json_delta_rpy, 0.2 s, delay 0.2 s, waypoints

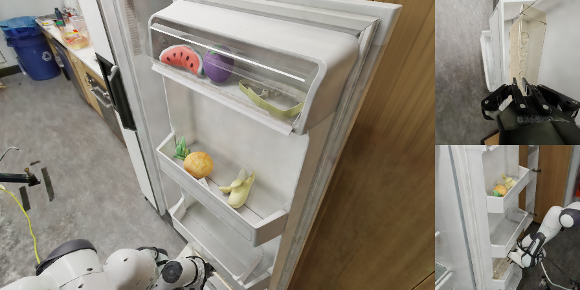R 694 -19 -234, 49 6 -87, 87 7 49, 20. Camera 438 -421 915, 47 60 -65, 77 -64 -3

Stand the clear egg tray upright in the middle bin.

{"arm": {"position": {"x": 11.3, "y": 1.0, "z": -18.0}, "rotation": {"roll": -1.0, "pitch": 3.9, "yaw": -0.4}}}
